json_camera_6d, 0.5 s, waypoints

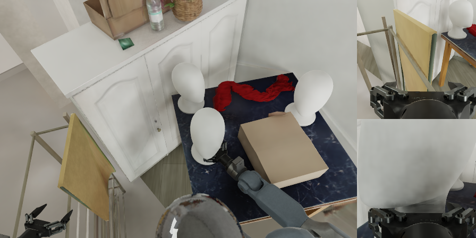R 140 123 1197, -57 -51 64, 80 -53 29, 103. L -430 319 848, 21 -34 92, 98 14 -17, 103. Camera 1117, -8 -57 -82
{"right": {"position": [0.140, 0.123, 1.197], "rotation": [-0.191, -0.682, -0.706, 0.797, -0.527, 0.294], "gripper": 0.103}, "left": {"position": [-0.430, 0.319, 0.848], "rotation": [0.070, -0.931, -0.359, 0.976, 0.138, -0.169], "gripper": 0.103}}

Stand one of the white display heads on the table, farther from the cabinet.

{"right": {"position": [0.137, 0.122, 1.201], "rotation": [-0.192, -0.684, -0.703, 0.797, -0.527, 0.296], "gripper": 0.103}, "left": {"position": [-0.430, 0.319, 0.848], "rotation": [0.070, -0.931, -0.359, 0.976, 0.138, -0.169], "gripper": 0.103}}
